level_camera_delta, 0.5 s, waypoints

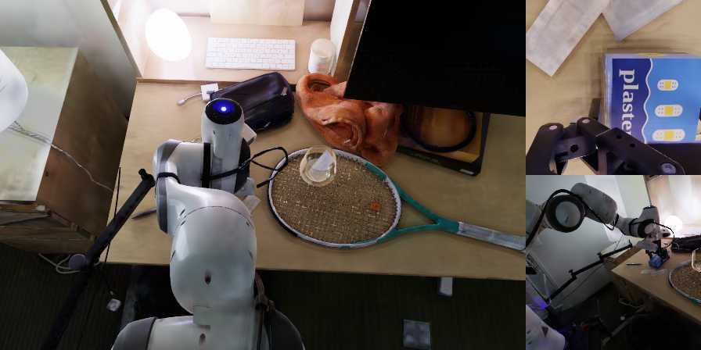R -120 946 393, -13 99 -2, -99 -13 -2, 88. Camera 967, 0 92 40, 100 0 0

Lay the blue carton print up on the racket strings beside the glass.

R501502503502501499500
